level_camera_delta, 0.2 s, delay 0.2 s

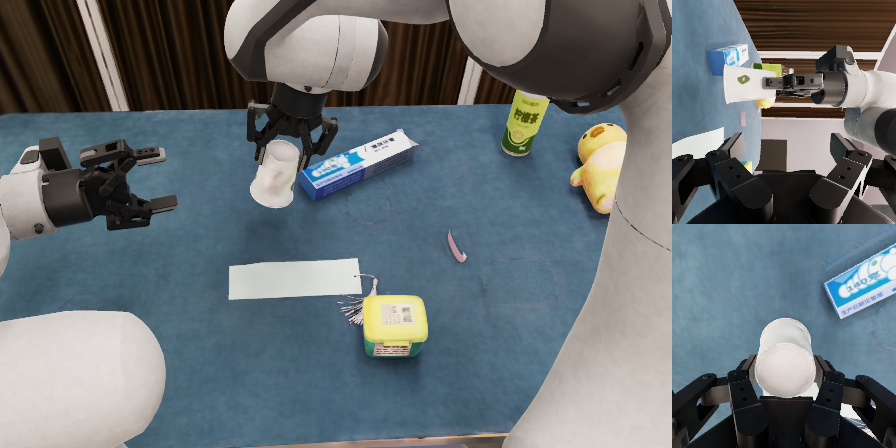R -69 606 655, -26 97 -5, 97 26 3, 55. L -224 567 564, 95 1 30, 0 -100 2, 85. Camera 747, 2 76 65, 100 -3 0

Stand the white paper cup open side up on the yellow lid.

R492491486494493540500 L505508505501497499499
